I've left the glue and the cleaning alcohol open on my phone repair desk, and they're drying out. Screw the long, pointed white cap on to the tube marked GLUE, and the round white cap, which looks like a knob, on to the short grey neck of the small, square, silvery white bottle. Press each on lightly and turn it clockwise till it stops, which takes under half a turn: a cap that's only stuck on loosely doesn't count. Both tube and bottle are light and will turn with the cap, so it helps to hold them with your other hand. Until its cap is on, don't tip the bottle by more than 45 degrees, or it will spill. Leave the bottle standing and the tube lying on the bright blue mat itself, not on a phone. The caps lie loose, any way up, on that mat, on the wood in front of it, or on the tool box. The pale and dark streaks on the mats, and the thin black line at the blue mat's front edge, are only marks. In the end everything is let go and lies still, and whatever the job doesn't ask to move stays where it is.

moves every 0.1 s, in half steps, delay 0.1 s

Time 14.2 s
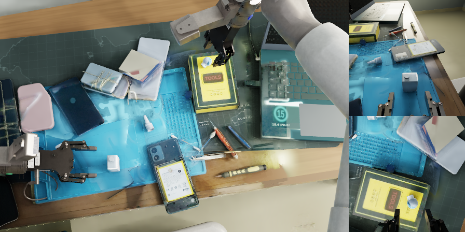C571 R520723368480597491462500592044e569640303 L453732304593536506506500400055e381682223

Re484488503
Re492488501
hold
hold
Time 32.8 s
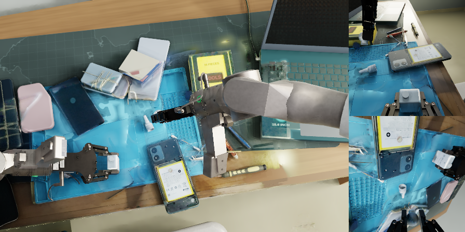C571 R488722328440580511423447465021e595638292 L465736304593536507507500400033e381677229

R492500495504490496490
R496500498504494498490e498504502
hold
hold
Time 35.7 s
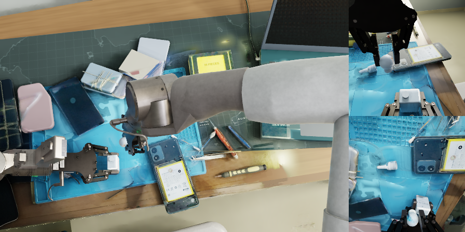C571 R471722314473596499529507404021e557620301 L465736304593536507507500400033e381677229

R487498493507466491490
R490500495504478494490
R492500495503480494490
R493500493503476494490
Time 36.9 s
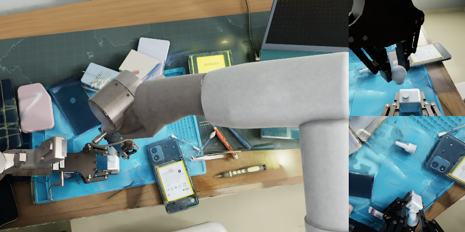C571 R465722310484599495570508429021e543617299 L465736304593536507507500400033e381677229

R496500498502488496490
R494500497502486498490e490504501
R496500498500488496490e492506501
R493500493500488498490
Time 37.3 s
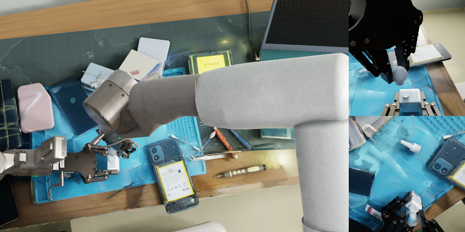C571 R465722310487599495575507434021e541617298 L465736304593536507507500400033e381677229

R491500493500486498490
R497500494500490498490
R496502496500492498490
R494500496500488498490
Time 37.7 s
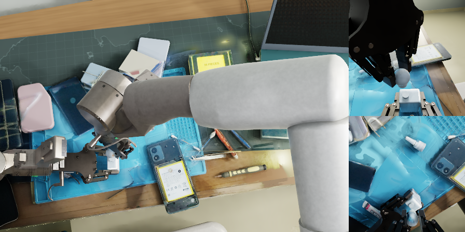C571 R464721309488599494580506441021e539617298 L465736304593536507507500400033e381677229

R494500496500488498490
R496502496500488496490
R498502498500490496490
hold
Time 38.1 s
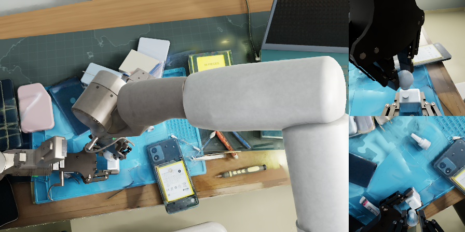C571 R463721308491599494585505447021e537617298 L465736304593536507507500400033e381677229

hold
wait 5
R500506498
R500512498
R500516498
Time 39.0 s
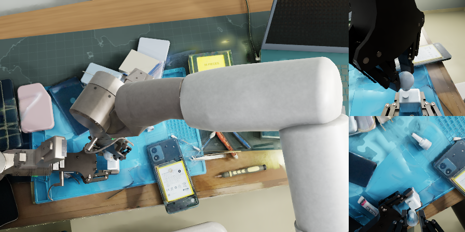C571 R463722308491599493585504448021e536618298 L465736304593536507507500400033e381677229

R500512500
R500510500
R500510502
R500510500
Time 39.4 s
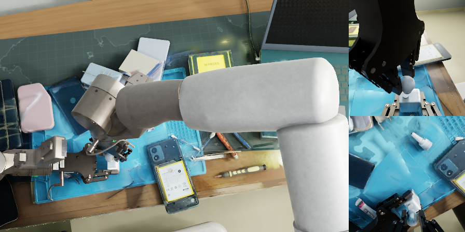C571 R463725307491599493585504448021e536619298 L465736304593536507507500400033e381677229

R500508500
R498508502
R498508502
R498506502
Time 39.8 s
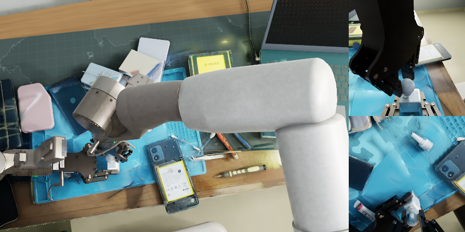C571 R463726307491599493585504448021e536620298 L465736304593536507507500400033e381677229

R498506502
R500508500
R500508500
R500508498
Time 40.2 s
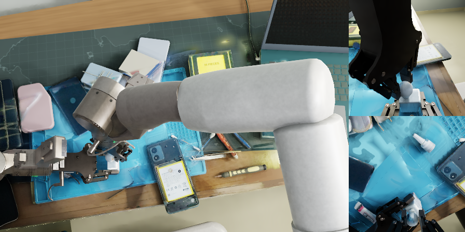C571 R463727308491599494585504448021e535620299 L465736304593536507507500400033e381677229

R500506498
R500508498
R500508498
R500510498
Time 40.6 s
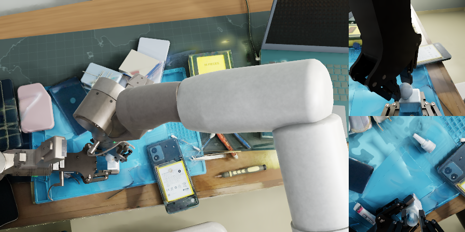C571 R463728308491599494585504448021e535621299 L465736304593536507507500400033e381677229

R500512498
R500512498
R500508498
R500508498
R500508498
R500508498
R500508498
R502508498
R502508498
R500508498
R500508498
R502508498
R502508498
R500508498
R500508498
R502508498500500502514
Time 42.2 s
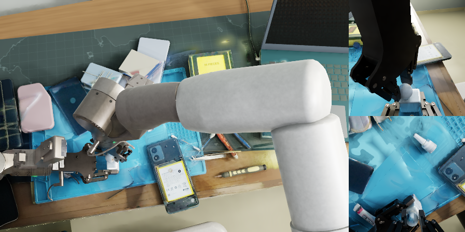C571 R462729308491599494585504448021e535622299 L464736305593536507508500400033e381677229

R502508498500500502511
R502506498500500500506
hold
hold
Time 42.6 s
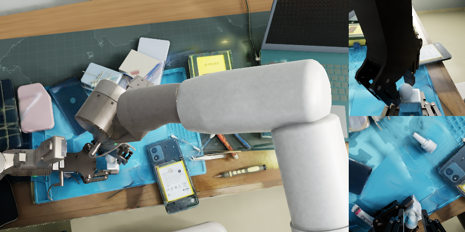C571 R463730308491599493585505448031e535622299 L464736305593536507507500400033e381677229

hold
R498498498502500498500
R496498496506500497500
R495496494506500495500
R494496496506500495500
R494494496506500495500
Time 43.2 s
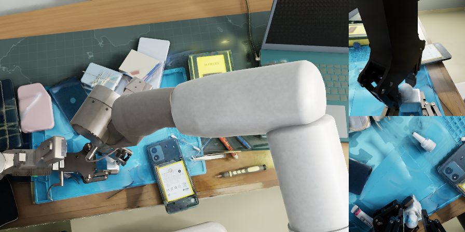C571 R462730307493600497585504448031e533621298 L464736305593536507507500400033e381677229

R494494496506500495500
R495494494506500495500
R496496496
R496496496502498500492
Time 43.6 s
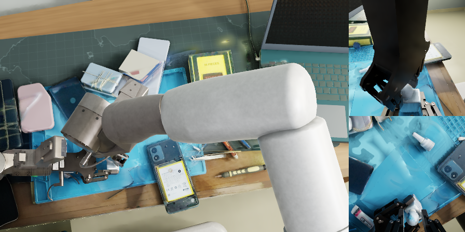C571 R462730307497600502585503448031e530620296 L464736305593536507507500400033e381677229

R498496498500500500492
R498498498500500500484
R498498500500500500485
R498498498500500500487
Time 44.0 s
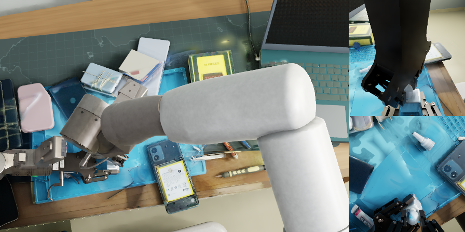C571 R462729307497600502585503448021e529620296 L464736305593536507507500400033e381677229

R498498498500500500492
R498498500500500500492
R498502500500500500492
R498504498
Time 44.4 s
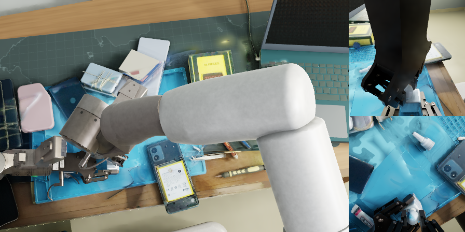C571 R462729307498600502585503448021e529620296 L464736305593536507507500400033e381677229

R498506500
R498508500
R500506500
R500506498
R498506498
R498506498
R500506498
R500506498
R498506498
R498506498
R500506498
R500506498
R498506498
R498506498
R500506500
R500506498500518502506
R500506498500538502500
R500506498498544502500
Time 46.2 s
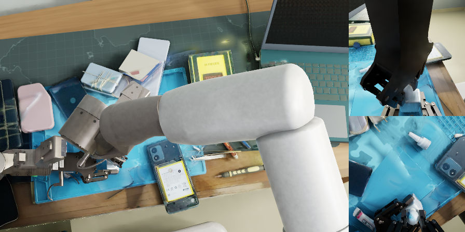C571 R461729307498600503577504436021e529621297 L464736305593536507508500400033e381677229

R498506498498542502500
R500506498498542502500
R500506498498544502500
R500506498498544502500e519542518
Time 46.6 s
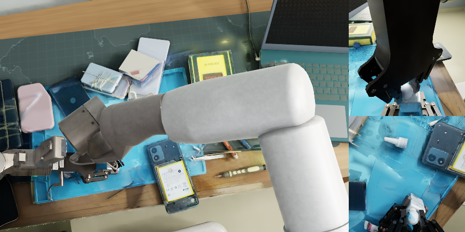C571 R462730307498600503552504415021e531625298 L464736305593536507508500400033e381677229

R500506498498544502500e519546518
R498506498498544502500
R500506498498542502500
R498506498498544502500
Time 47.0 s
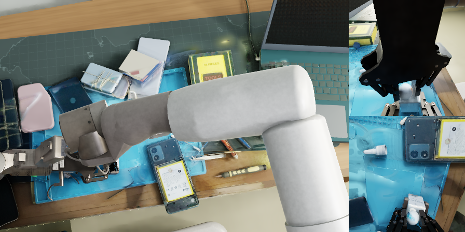C571 R462730307498600504522504403021e533631301 L464736305593536507508500400033e381677229

R498506498498544502500e494490497
R500506500500542502500
R502504502500542500500
R502504500498544500500e485472489
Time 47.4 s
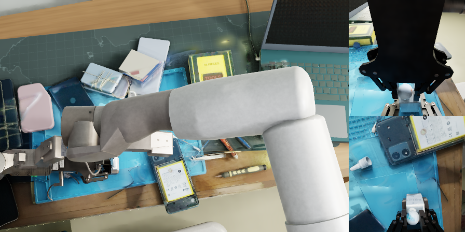C571 R461730307498600504489503401021e533631301 L464736304593536507507500400033e381677229

R502504500498544500500e479456484
R502502504502542500500
R502502502502542500500
R504502502500542498500
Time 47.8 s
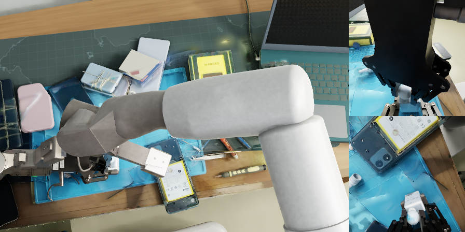C571 R461730307498600503460502408021e531626299 L465736304593536507507500400033e381677229

R504502500500544498500
R504502500500544500500e511514509
R504502500500542500500e523528518
R500504496496544502500
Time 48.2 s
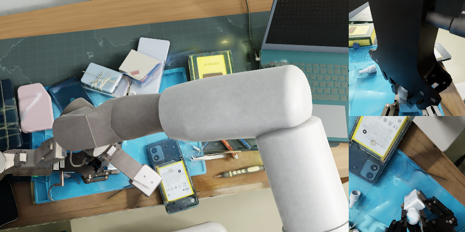C571 R462730307500600504430502428021e530624298 L465736304593536507507500400033e381677229

R500502498498544502500
R502502498498544502500e517522512
R502502496498544502500e521528514
R501502494498546502500
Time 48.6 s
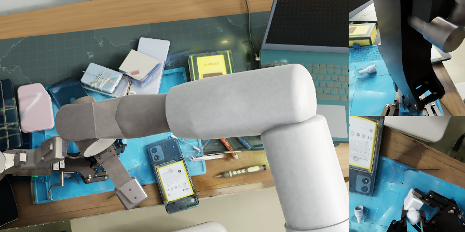C571 R462730307500600504411501455022e532627300 L465736304593536507507500400033e381677229

R500502496498544500500
R500502496498542502500
R500502496498544502500
R501502494498544502500
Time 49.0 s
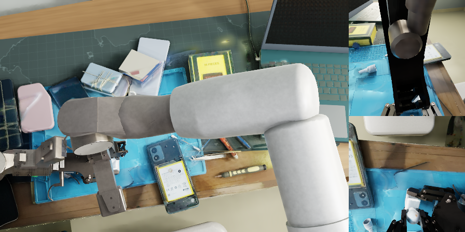C571 R462730307500600504401501487022e534629301 L465736304593536507507500400033e381677229

R501502494498544502500e509516507
R499502494496544502500e509516507
R499502494496544502500
R498500496498542502500
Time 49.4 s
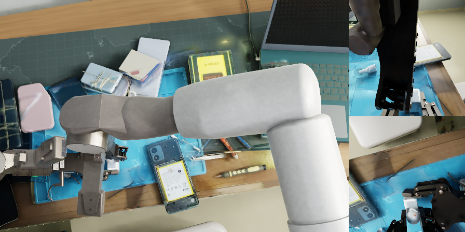C571 R462730307501600503401500516022e535630301 L465736304593536507507500400033e381677229

R498500496498542502500
R496500496498544502500
R496500496498544502500
R496500496498544504500
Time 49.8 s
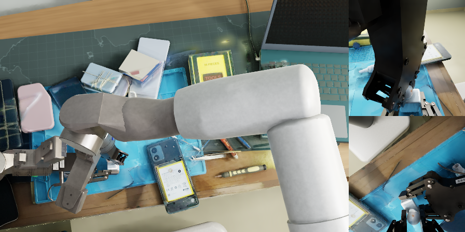C571 R463730307501600502412500547021e536632302 L465736304593536507507500400033e381677229

R496502498500544504500
R496502498500524502500
R496500496
R498500498
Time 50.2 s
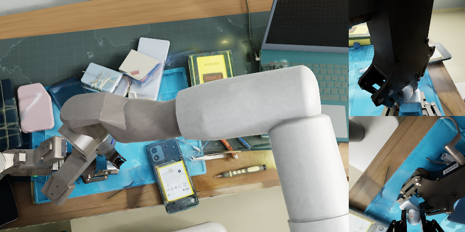C571 R462730307501600502425499566021e536633302 L464736305593536507507500400033e381677229

hold
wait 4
R498500498498500500519 L500500500500502500520
R498500498498500500519 L500500500500502500520
R502502502500500500512 L500500500500500500514
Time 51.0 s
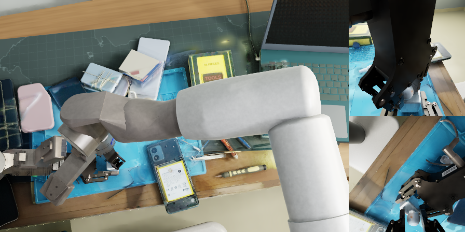C571 R462730306500600501425499566032e536634302 L465736304593536507507500400044e381677229

R504502502
R504502502
R504502502
hold
R502494502 L492498499
R502488500 L486494499
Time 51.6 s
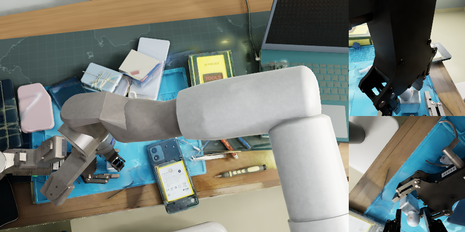C571 R462730306500600501425499566039e537633302 L464736304593536506507500400052e381677229

R500480500 L480490500
R500472500 L476488502
R502472502500496500500 L472486502
R503474506502490500500 L472486504
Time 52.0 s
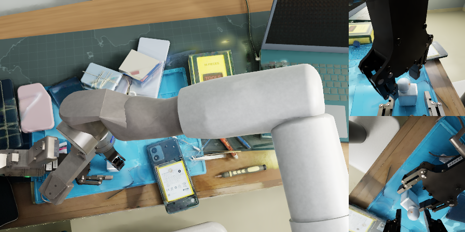C571 R462726306500600500424500565039e538631302 L460735303593537506507499400052e379675228

R509482513502482500500 L474488504509506509500
R515488517500478500500 L476488504515512517500
R520496522500476498500 L480484504518516522500
R520500524500476498500 L480486504520518524500
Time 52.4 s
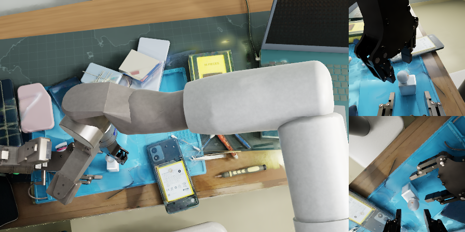C571 R464724308500600501416499554039e539629302 L455733304590544503500506400052e378672228

R518502524500476498500 L482484502520520524492
R518502524500478500500e506482497 L482484502520520526492e493462513
R518504522500478500500e506480497 L484484505518522526494e494462520
R520502526502476498500 L484484505518524524500
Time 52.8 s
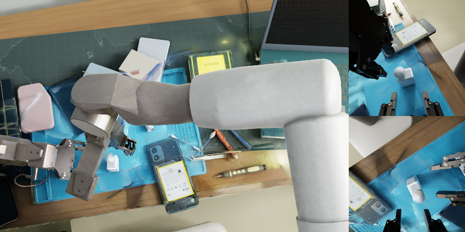C571 R467724312500600500407500537039e541627302 L451731304580560498484518403045e377666230

R518504524502476500500 L486482505516526523500
R518504524502476500500 L486482503516526523500
R518504522500476500500 L487482507516526521500
R516504521500478500500 L486484505514528521500e505460531
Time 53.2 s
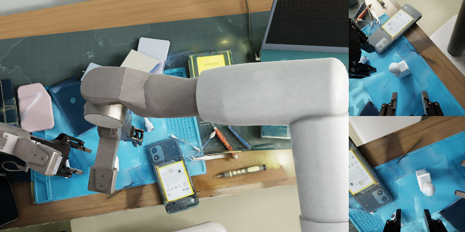C571 R471725317501600500401500516039e543626302 L446728304565575492460525412044e377660235

R518506524500478500500e502490498 L486486505512528523500e509454535
R518506522500476500500e500488496 L479488506512528525500
R518504524502476498500 L481490506510530521500
R514504519502478500500 L483494507508528519500
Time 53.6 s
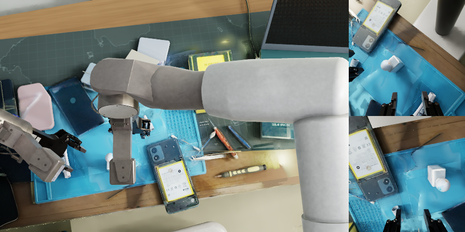C571 R475727321501600500400501498039e544625302 L442726305550586486439523424044e379653240

R509502513500488500500 L490498505505518512500e512462525
R511504513500488500500 L490498503503516510500e512456525
R511504513500484500500 L480502504505520516500
R511506513500486500500 L483502507505520514500
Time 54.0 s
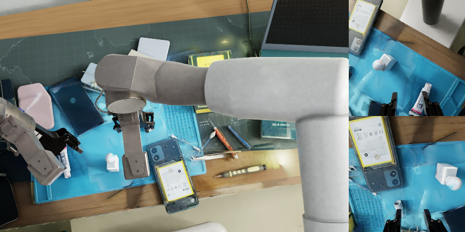C571 R477727323501600501401501488039e545625302 L440726305540590483428519433044e381648244

R509504513500486500500 L490502503503518512500
R509504509498488500500 L490504503503516510500e518464524
R509504509500490500500 L492502503501516510500e520456524
R507504509500490500500 L486502503501514512500
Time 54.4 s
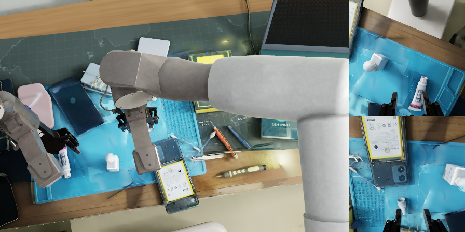C571 R479728326501600501403501477039e546626302 L437727306529594480418514445044e384644248

R505504506500494500500 L494502503501510506500
R505504506500494500500 L494502501501510506500
R505502506500492500500 L492502501501510506500e519464516
R505502506500494500500 L496502502499510506500e523458518
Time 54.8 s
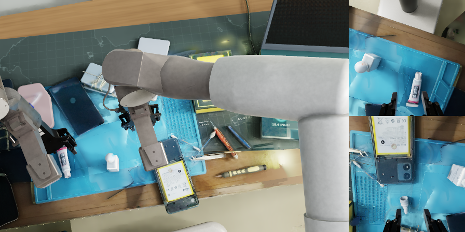C571 R480728327501600501404501472039e546626302 L436728306524595479414511450044e386641251

R506502504500494500500 L488502503499510508500
R506504504498494500500e508512505 L494502501501508506500
R503502506498494500500e508514505 L494502501501508506500e519472512
R502502504500496502500 L496502502499508506500e525464516
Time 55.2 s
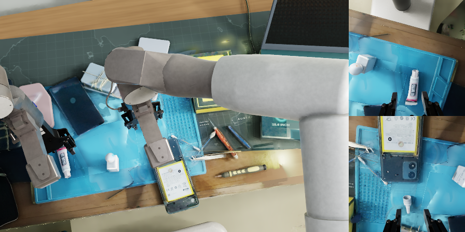C571 R481729328501600500406501466039e547627303 L435728306519596478410508456044e390635254

R502500502 L492500501499506506500
R502500502500496500500 L494500501500506504500
R500500502500492500500 L496502502500508504500
R500502504500492502500 L496502502499510506500e519480512
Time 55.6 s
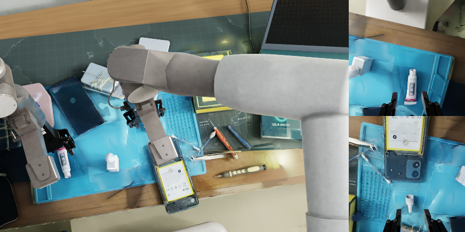C571 R482729329501600501407502464039e548628303 L434728307515596477408504460044e392631256

R502502502498494502500 L496504502499508506500e519480512
R504500504498496500500 L492502501501508506500
R502500504500496500500 L494502501500508504500
hold
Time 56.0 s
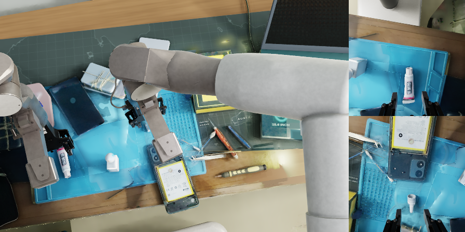C571 R483730330501600501409501459039e548629303 L432729307509597476406501466044e395629258

hold
hold
hold
R498510500 L502510496
R498520500 L503520494
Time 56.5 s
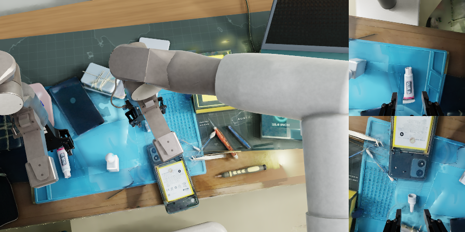C571 R483730330501600500409501459039e548629303 L432729307509597476406500467044e396630258

R500526500 L503528494
R498528500 L503530492
R500524500 L501522494
R500524500 L503522494
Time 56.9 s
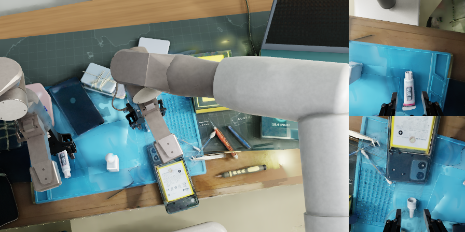C571 R482735330501600500409501459039e547632304 L433735306509597475406500467044e395632259

R500526502500500498500 L503526494
R500520500 L503520494
R500516500 L502514496
R500516500e500520502 L500514498
